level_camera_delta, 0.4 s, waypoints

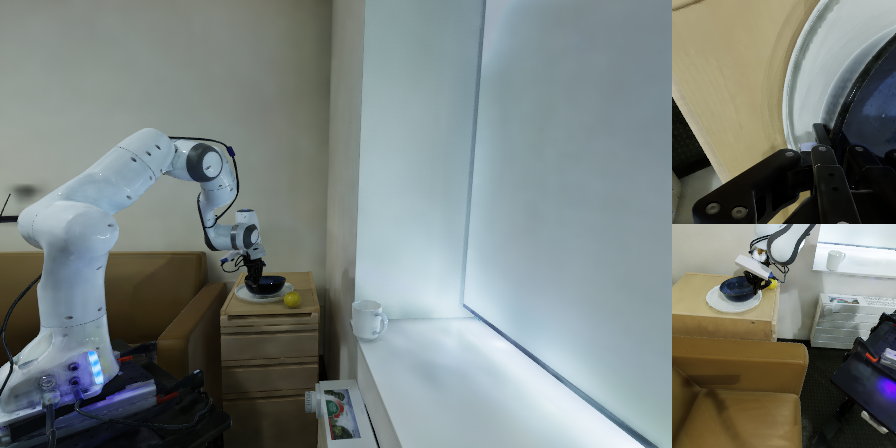R -333 449 1359, 5 97 23, 21 -23 95, 8. Camera 709, 0 13 99, 100 -1 0

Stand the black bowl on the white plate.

R494504524505500498492
